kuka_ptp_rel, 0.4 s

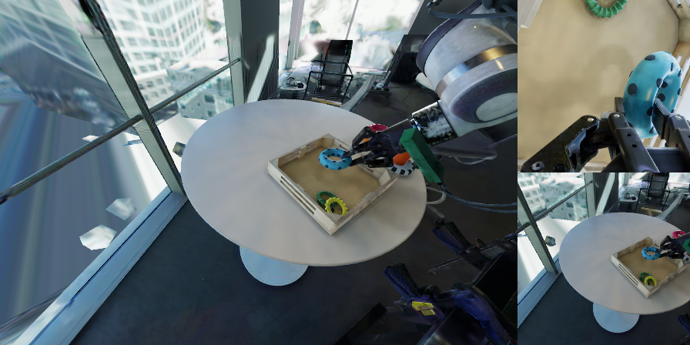R joints -12 25 13 -131 113 160 -57, 564 30 93, 51 39 -77, 61 47 64, 30. Camera 344 473 449, 61 -34 -72, -48 -88 1

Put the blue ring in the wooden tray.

PTP_REL {A1 -0.08, A2 0.09, A3 0.20, A4 0.08, A5 -0.78, A6 0.25, A7 0.93}
GRIP(14.7)
